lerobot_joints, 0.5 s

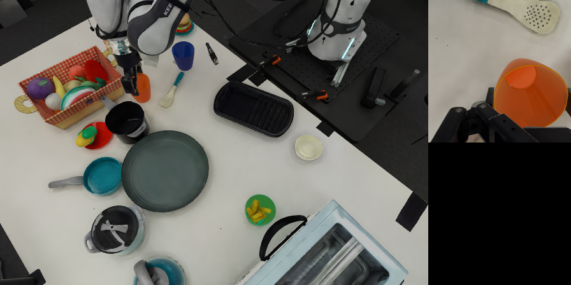R joints -17 39 -10 -101 10 141 12, 594 -293 69, 1 -1 -100, 69 72 0, 78. Camera 786 289 769, -30 -34 -89, -75 66 0
{"j1.pos": -17.5, "j2.pos": 38.9, "j3.pos": -9.5, "j4.pos": -101.2, "j5.pos": 10.1, "j6.pos": 141.4, "j7.pos": 11.8, "grip.pos": 88}

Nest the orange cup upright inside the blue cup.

{"j1.pos": -15.9, "j2.pos": 28.1, "j3.pos": -12.2, "j4.pos": -112.9, "j5.pos": 10.0, "j6.pos": 141.9, "j7.pos": 18.2, "grip.pos": 70}
